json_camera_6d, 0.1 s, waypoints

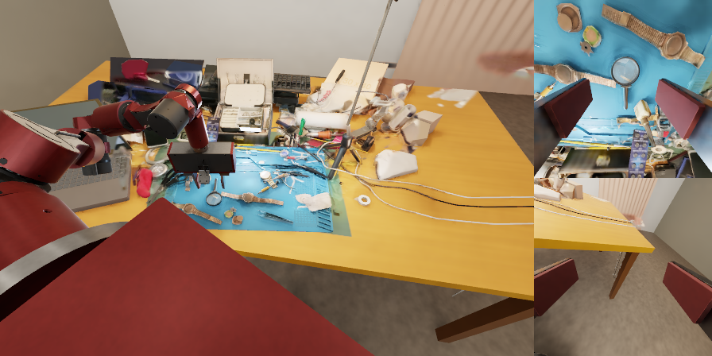R 574 373 430, 57 -34 75, 82 19 -54, 92. L -164 15 745, 0 62 79, -100 0 0, 66. Base. Head 37 49. Camera 656, 0 -66 -75
{"right": {"position": [0.574, 0.373, 0.430], "rotation": [-0.045, -0.921, -0.386, 0.822, 0.186, -0.539], "gripper": 0.092}, "left": {"position": [-0.164, 0.015, 0.745], "rotation": [0.003, 0.787, -0.616, -1.000, 0.000, -0.005], "gripper": 0.066}, "base": [0.000, 0.000, 0.000], "head": [0.647, 0.850]}

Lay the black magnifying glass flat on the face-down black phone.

{"right": {"position": [0.574, 0.373, 0.430], "rotation": [-0.045, -0.921, -0.386, 0.821, 0.186, -0.539], "gripper": 0.092}, "left": {"position": [-0.166, 0.025, 0.755], "rotation": [0.002, 0.787, -0.617, -1.000, 0.000, -0.003], "gripper": 0.065}, "base": [0.000, 0.000, 0.000], "head": [0.643, 0.848]}
